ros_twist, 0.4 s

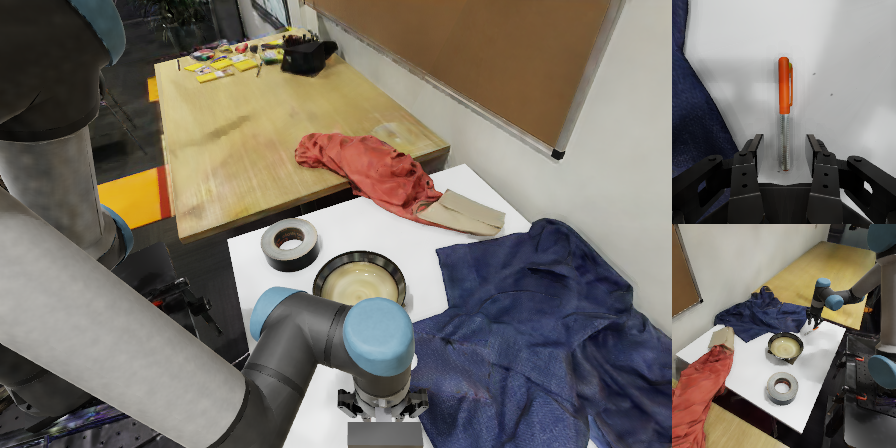R 418 -340 66, 1 0 -100, -83 56 -1, 38. Camera 308 -492 711, 31 63 -71, 84 -53 -10

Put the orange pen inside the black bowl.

twist: {linear: {x: -0.001, y: -0.002, z: -0.056}, angular: {x: 0.00, y: 0.00, z: 0.02}}
gripper: {position: 0.038}
